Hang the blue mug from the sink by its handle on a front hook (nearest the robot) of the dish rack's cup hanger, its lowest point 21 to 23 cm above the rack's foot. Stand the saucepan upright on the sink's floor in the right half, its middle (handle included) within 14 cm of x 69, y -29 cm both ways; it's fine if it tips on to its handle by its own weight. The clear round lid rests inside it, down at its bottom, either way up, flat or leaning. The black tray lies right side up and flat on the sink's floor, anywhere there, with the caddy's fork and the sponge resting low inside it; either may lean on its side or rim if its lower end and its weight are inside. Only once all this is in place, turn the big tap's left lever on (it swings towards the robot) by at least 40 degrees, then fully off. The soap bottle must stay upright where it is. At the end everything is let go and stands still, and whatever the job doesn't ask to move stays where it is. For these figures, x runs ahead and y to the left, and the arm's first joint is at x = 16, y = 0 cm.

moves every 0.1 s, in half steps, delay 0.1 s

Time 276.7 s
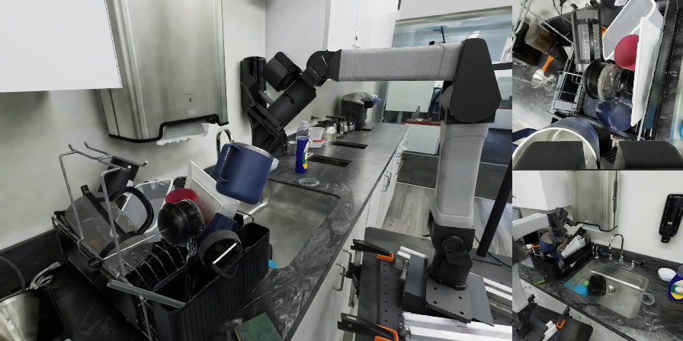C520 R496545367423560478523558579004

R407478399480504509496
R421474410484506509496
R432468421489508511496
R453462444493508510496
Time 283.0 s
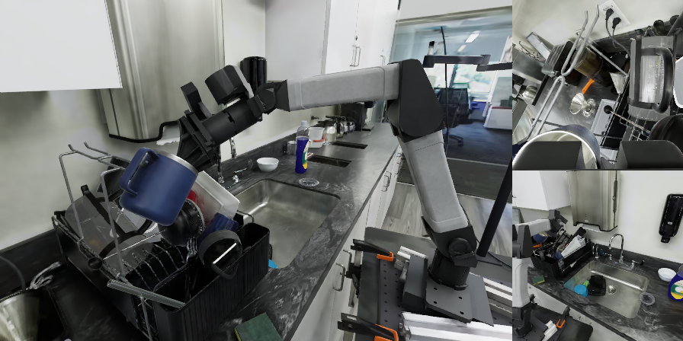C520 R460545349414537464500571570005

R498552492477508489495
R502548496481506487495
R506544498485506485495
R508542502489508485495
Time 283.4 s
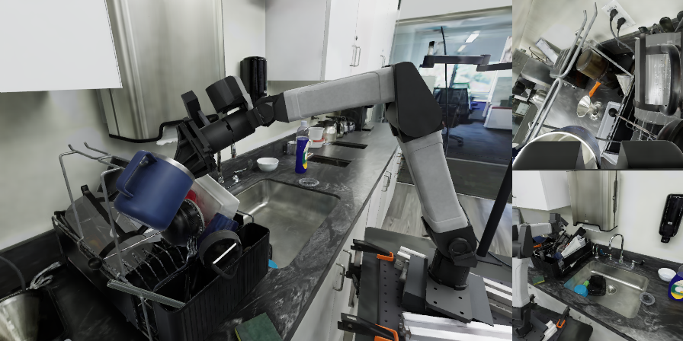C520 R459547348414532461498576566005

R508540502491508486495
R508538504493508486495
R508538504493508486495
R506534506497508486495
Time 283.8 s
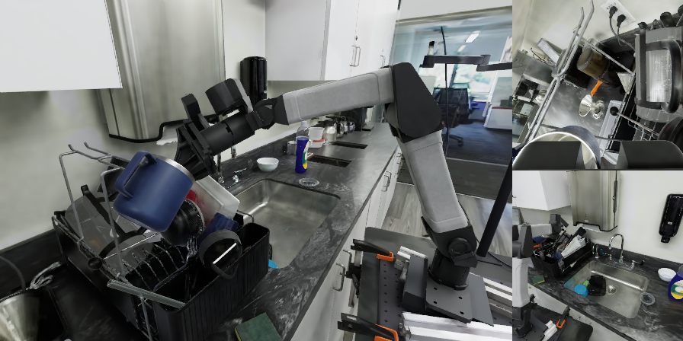C520 R459548347414532460499578563005

R504528508499506490495
R500512506502504496495
R500510504
R500510502
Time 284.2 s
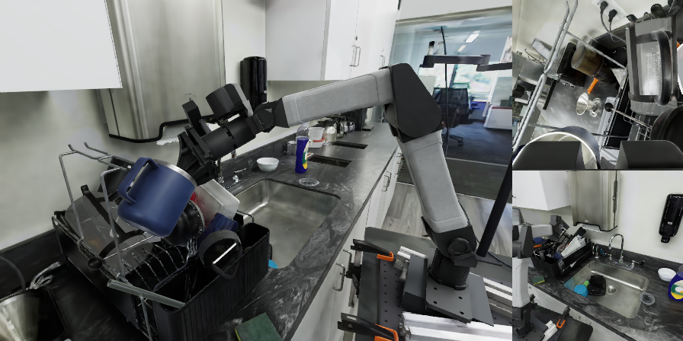C520 R460551348414535461504579562005

R502508502
R500508502
R500508502
R500508500
R500506500
R500506500
R500506500
R500504500
R500504500
R500504502
R500504502
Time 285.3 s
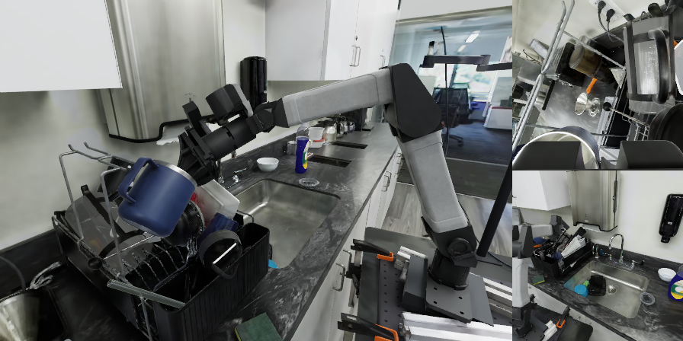C520 R460551348415535462505579562005

hold
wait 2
R500502500500500500540
R500504500500500500540
R500500498498500500537
